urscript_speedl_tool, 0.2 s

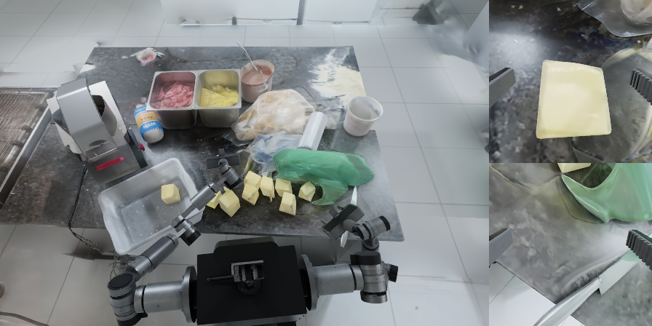R 358 1197 500, -6 83 56, 77 -31 55, 92. L -149 1195 832, -11 72 69, 99 1 15, 91. Camera 1313, -2 83 55, 100 3 0

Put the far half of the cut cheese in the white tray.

speedl(in_tool([0.000, 0.000, 0.000, 0.00, 0.00, 0.00]), a=5) # right
rq_move(0) # right
speedl(in_tool([-0.026, 0.008, 0.042, 0.00, 0.00, 0.00]), a=5) # left
rq_move(1) # left
